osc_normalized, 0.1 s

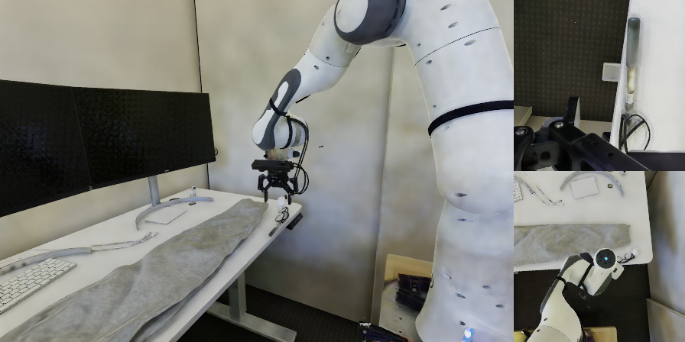R 502 -293 116, 0 0 -100, 99 10 0, 88. Camera 132 516 447, 48 -85 -23, -87 -48 -3

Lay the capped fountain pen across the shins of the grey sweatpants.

[0.020, -0.019, -0.070, -0.002, 0.006, -0.001, -0.09]
